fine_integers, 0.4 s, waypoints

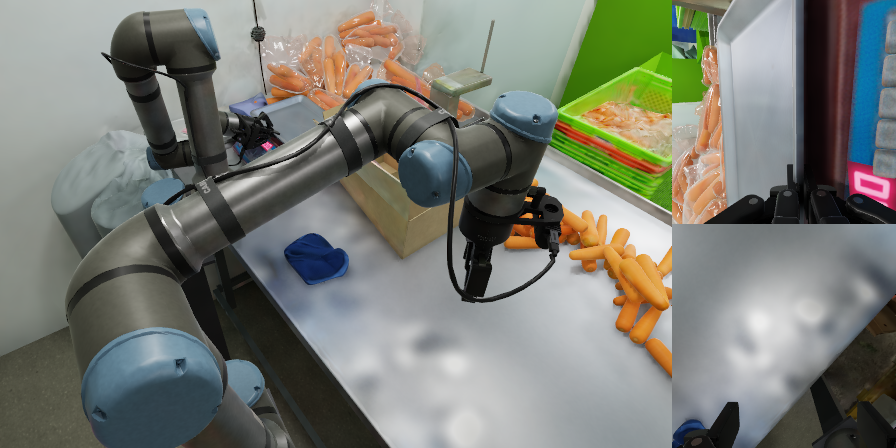R 405 -400 402, 0 0 -100, -64 -77 1, 88. L 420 591 115, 84 14 -52, -51 -9 -86, 7. Camera -12 -742 991, 33 65 -69, 89 -45 0
40482,-39988,40150,29506,-10655,-39,8760,41998,59062,11476,-17033,14399,-8139,662

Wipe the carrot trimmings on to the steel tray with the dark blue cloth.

40493,-39980,40154,29510,-10656,-24,8741,42003,59031,11440,-17021,14404,-8147,1929
